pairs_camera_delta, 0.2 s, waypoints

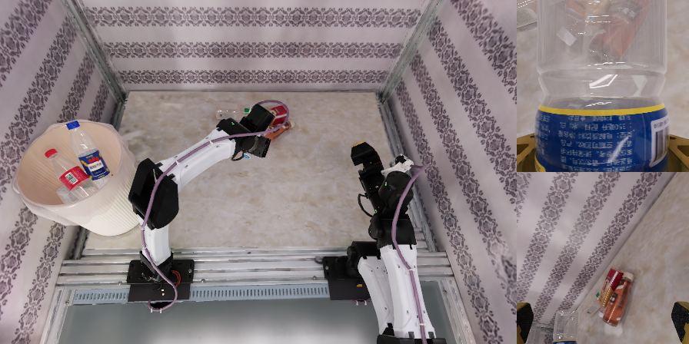R 297 -47 823, -9 -77 64, 49 52 70, 93. L -19 -97 953, 10 -7 99, 94 34 -7, 60. Camera 950, 2 -49 -87

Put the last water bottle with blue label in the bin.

R: position x=+0 y=+0 z=+0 rotation rx=-0.1 ry=+0.0 rz=-0.1 | L: position x=-51 y=-10 z=-54 rotation rx=+4.9 ry=-3.3 rz=-5.0 grip=-23
